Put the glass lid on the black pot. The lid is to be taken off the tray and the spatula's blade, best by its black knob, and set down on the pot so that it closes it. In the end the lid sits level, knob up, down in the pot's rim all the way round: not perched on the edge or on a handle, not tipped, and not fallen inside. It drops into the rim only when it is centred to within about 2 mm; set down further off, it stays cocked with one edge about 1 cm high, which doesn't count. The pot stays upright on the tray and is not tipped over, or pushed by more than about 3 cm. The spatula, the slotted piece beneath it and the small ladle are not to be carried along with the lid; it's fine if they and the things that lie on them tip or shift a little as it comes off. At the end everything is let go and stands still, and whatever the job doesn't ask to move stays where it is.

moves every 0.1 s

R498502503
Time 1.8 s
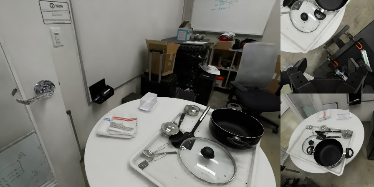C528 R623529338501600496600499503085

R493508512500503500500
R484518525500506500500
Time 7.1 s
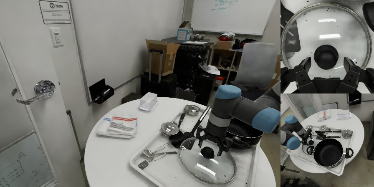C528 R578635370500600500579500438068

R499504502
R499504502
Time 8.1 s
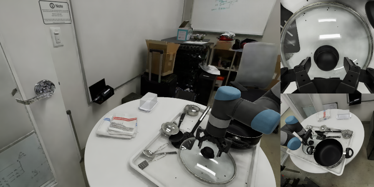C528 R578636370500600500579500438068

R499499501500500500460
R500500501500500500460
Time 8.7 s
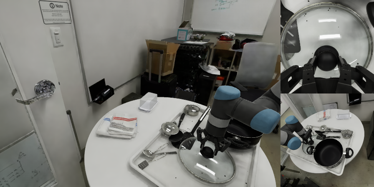C528 R578636370500600500579500438042

R501498499
R501498499
R501498499
R501498499
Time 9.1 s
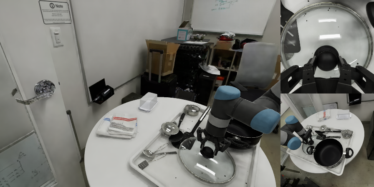C528 R578636370500600500579500438042

hold
R499494499
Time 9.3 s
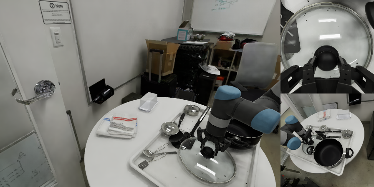C528 R578635370500600500579500438042

R498489499
R494487497
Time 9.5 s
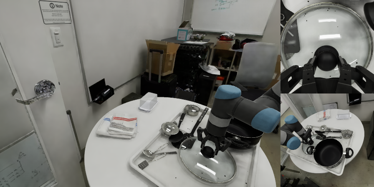C528 R578634370500600500579500438042

R490485495
R486485493
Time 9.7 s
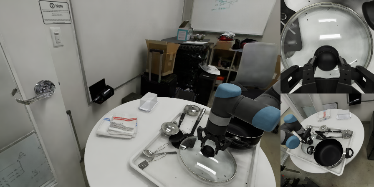C528 R577633369500600500579500438042

R483485492
R481485492
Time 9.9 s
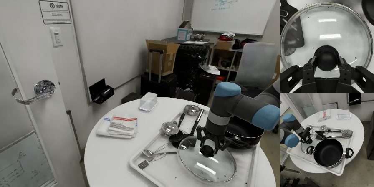C528 R576631368500600499579499438042

R481486492
R481485492
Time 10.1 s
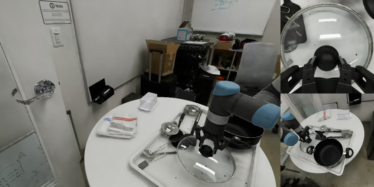C528 R574629367500600499579499438042

R481485492
R480484492
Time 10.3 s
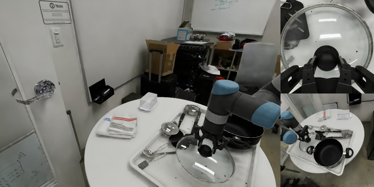C528 R572628366500600499579499438042

R480484492
R480484493
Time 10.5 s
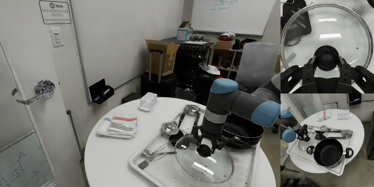C528 R570626364500600499579499438042

R483487494
R487484497
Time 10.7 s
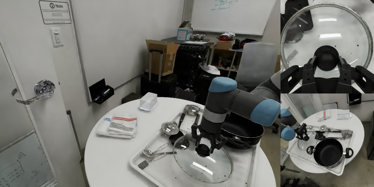C528 R568624363500600499579499438042

R490481499
R493478500
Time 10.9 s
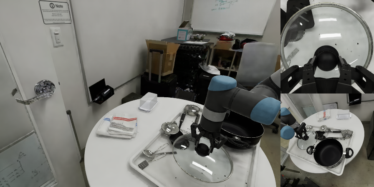C528 R567623363500600499579499438042

R494476501
R495475501
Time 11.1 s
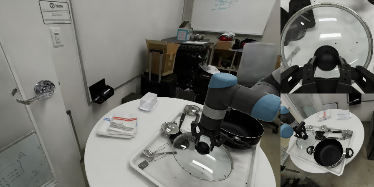C528 R567620363500600499579499438042

R496474501
R496477502
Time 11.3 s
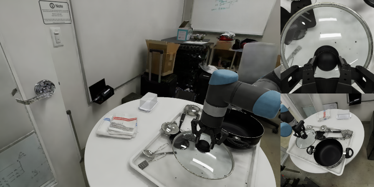C528 R566617363500600499579499438042

R497477502
R498476503
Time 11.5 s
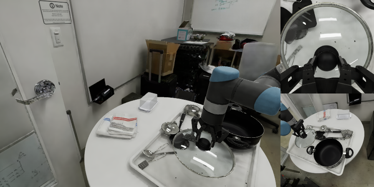C528 R566614363500600499579499438042

R499475503
R500474504
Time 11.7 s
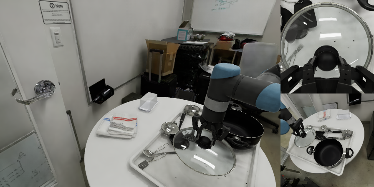C528 R566612362500600499579499438042

R500474504
R501474505
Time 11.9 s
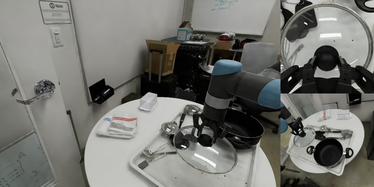C528 R567609362500600499579499438042

R501477505
R500482505
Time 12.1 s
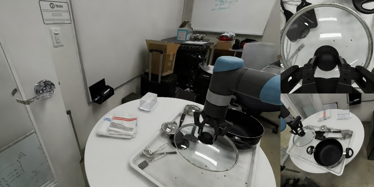C528 R567606363500600499579499438042

R499488505
R499492505
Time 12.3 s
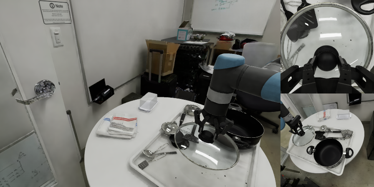C528 R567605363500600499579499438042

R498495504
R498497504
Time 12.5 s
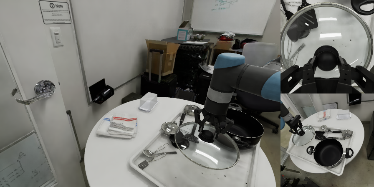C528 R567604363500600499579499438042

R498498504
R499498504
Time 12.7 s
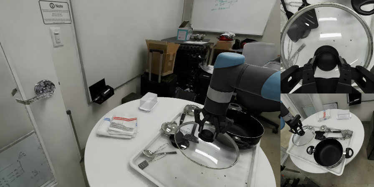C528 R567604363500600500579500438042

R499499503
R500500502
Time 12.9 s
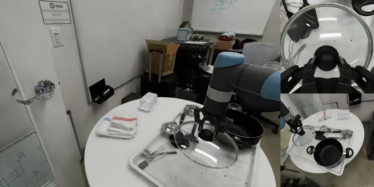C528 R567604364500600500579500438042

hold
hold
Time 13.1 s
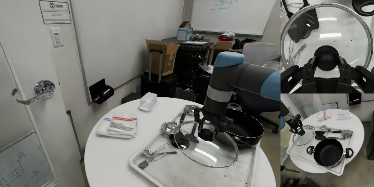C528 R567603364500600500579500438042

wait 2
R506501507
R525501529
R552502558499500498490
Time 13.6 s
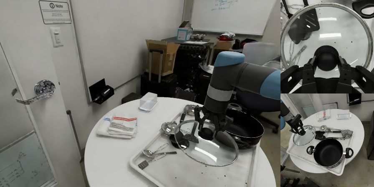C528 R569603367500600500579500438042

R585503586
R576503574
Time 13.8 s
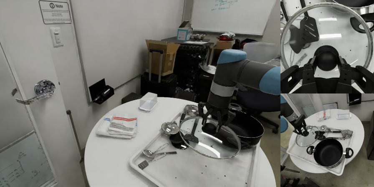C528 R577604376500600500579500438042

R599503585
R617504586498500498490
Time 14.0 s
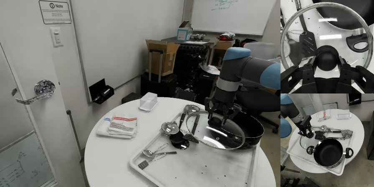C528 R588604386501600500579499438042

R597504567
R609504565497500498490
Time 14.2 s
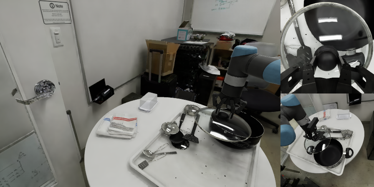C528 R601604396502600499579498438042

R605504554497500499490
R591504543
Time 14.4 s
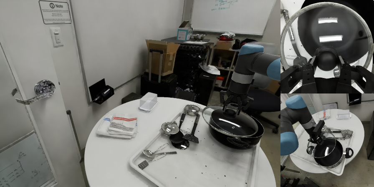C528 R613604403502600499579497438042

R566504529
R541503516
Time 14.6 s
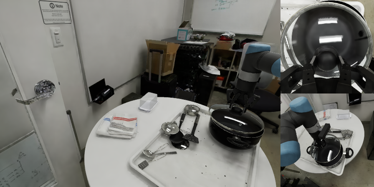C528 R623604407502600498579497438042

R522503507
R511503501
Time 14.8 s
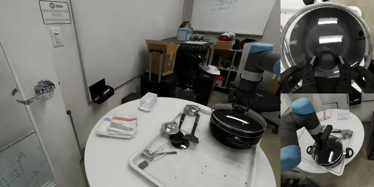C528 R626604409502600498579497438042

R505503499
R503503498
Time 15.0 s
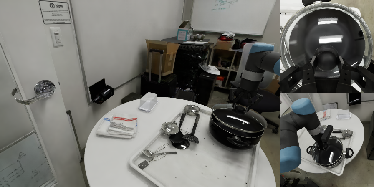C528 R627604409502600498579497438042

R501503497
R500503497
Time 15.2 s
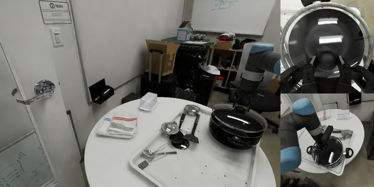C528 R627604409502600498579497438042

R500502498
R500502498
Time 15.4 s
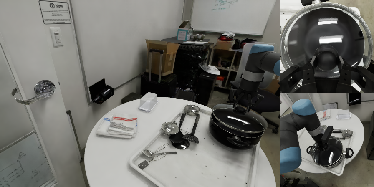C528 R627605408502600497579496438042

hold
hold
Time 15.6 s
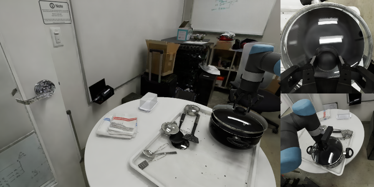C528 R627605408502600497579496438042

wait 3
R499502501
R500505502
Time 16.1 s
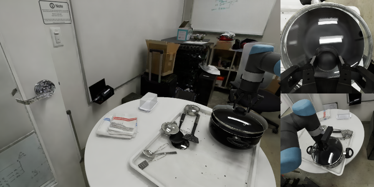C528 R627605408502600497579496438042

R500507502
R500509501
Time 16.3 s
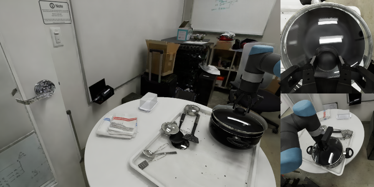C528 R627606408502600497579496438042

R500509501
R500509501
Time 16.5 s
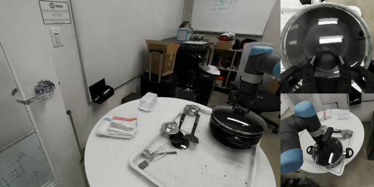C528 R627607408502600497579496438042

R500508501
R500507501
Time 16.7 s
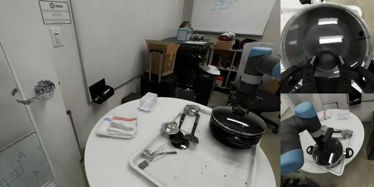C528 R627608408502600497579496438042

R501505501
R501505501
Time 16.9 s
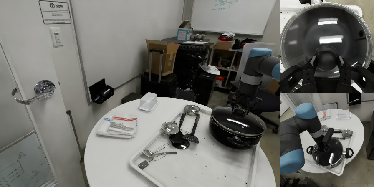C528 R627609409502600497579496438042

R501504501
R501504501
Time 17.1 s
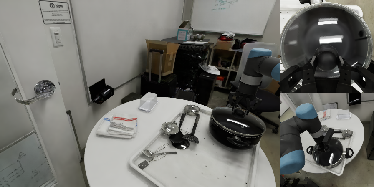C528 R627609409502600497579496438042

R500503500
R500503500
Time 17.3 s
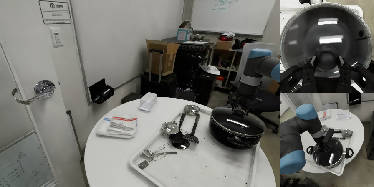C528 R627610409502600497579496438042

R501502500
R501502500
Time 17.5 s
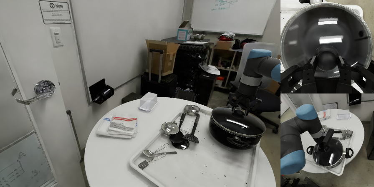C528 R627610409502600497579496438042

R501502500
R501502501
R500502501
R500502501
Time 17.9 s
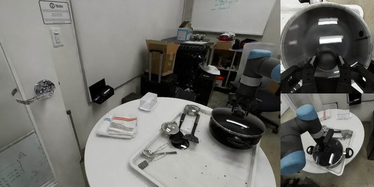C528 R627610408502600497579496438042

R501502501
R501502501
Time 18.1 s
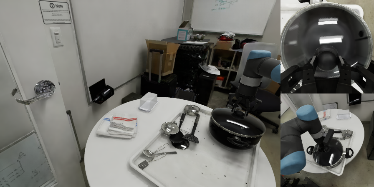C528 R627611408502600497579496438042

R500502501
R500503501
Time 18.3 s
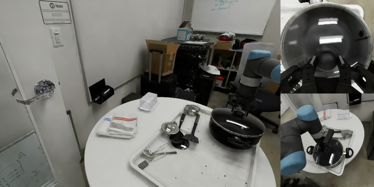C528 R627611409502600497579496438042

R500503501
R500503501
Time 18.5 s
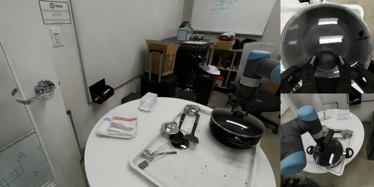C528 R627611409502600497579496438042

R500504501
R500504501
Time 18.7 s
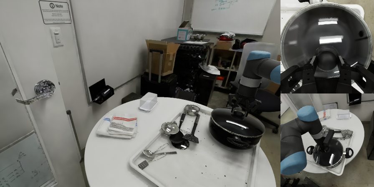C528 R627612409502600497579496438042

R500503501
hold
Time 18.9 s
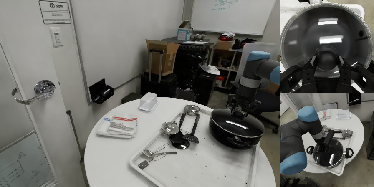C528 R627612409502600497579496438042

hold
hold
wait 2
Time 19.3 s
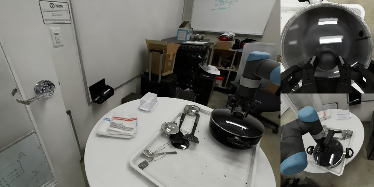C528 R627613409502600497579496438042

R501499500500500500540
R501500500500500500540
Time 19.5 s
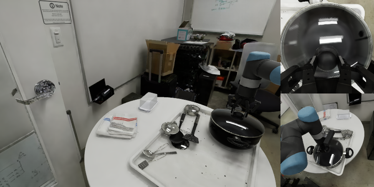C528 R627613409502600497579496438042

R501499500500500500540
R500499500500500500540
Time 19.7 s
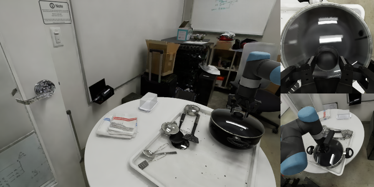C528 R627613409502600497579496438056

R500495500500500500536
R500490500500500499522
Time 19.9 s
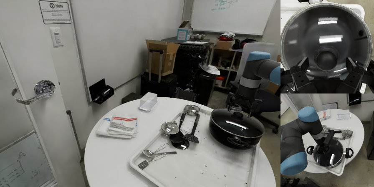C528 R627612409502600497579496438080

R500484500500500499508
R500480500
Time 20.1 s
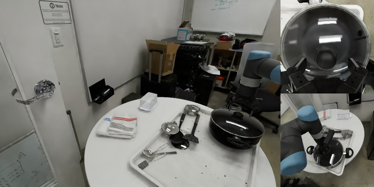C528 R628611409503600497579496438085

R499476501
R499475500
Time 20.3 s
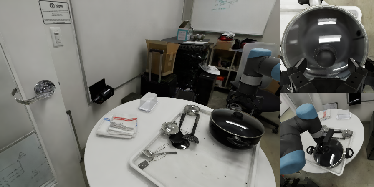C528 R628609409503600497579496438085

R498473500
R498473500
